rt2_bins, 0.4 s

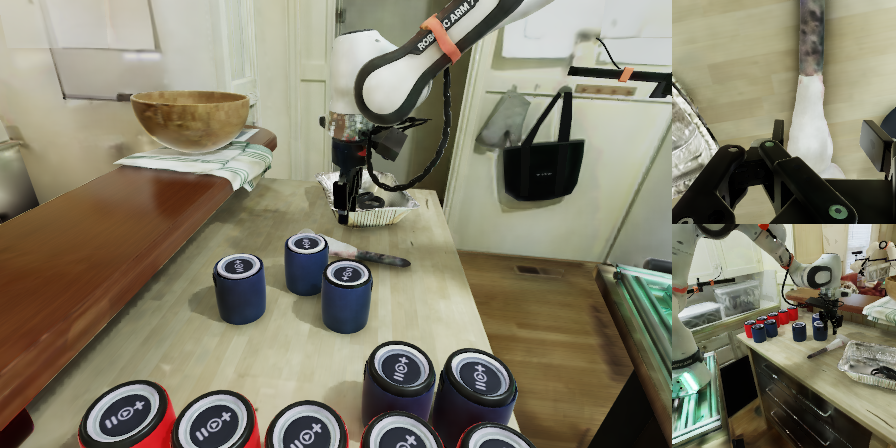R 653 -21 108, -1 -3 -100, -16 99 -3, 57. Camera 372 624 440, 38 -80 -45, -89 -45 4

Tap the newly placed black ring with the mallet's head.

0 128 128 118 128 128 128 88
